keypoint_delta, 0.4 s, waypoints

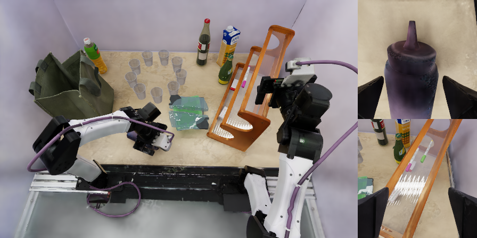R 311 522 391, 5 24 97, 100 -9 -3, 90. L -134 854 332, 30 95 -7, -40 6 -91, 90. Camera 890, 0 89 46, 100 0 0

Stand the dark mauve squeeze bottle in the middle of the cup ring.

R500500500 L537498482416518559420496565
